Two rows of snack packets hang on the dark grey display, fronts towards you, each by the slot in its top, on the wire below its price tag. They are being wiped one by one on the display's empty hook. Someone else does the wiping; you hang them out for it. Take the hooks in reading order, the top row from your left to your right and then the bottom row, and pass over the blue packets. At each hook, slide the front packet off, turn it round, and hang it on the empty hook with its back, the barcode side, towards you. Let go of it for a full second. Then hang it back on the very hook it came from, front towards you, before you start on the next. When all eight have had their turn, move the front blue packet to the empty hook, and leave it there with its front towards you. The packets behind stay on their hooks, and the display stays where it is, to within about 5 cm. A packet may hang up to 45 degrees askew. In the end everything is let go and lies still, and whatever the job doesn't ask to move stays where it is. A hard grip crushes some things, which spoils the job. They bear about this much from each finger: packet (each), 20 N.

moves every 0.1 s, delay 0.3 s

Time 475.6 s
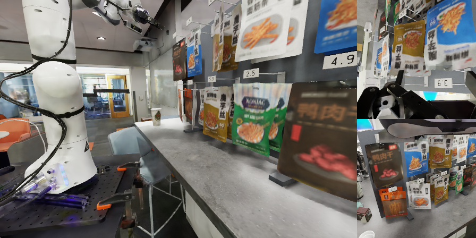C512 R480416475576554464543501590088e408420392

R493496489
R496497491
R498497492
R500498493
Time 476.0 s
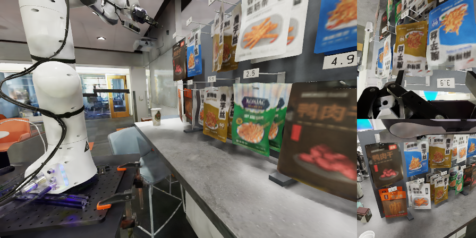C512 R477416474576554463543501590088e406419391

R500498494
R500498495
R500498495
R500498496
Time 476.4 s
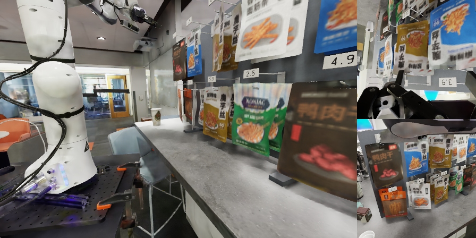C512 R476416473576553463543501590088e405419390

R500499498
hold
hold
hold
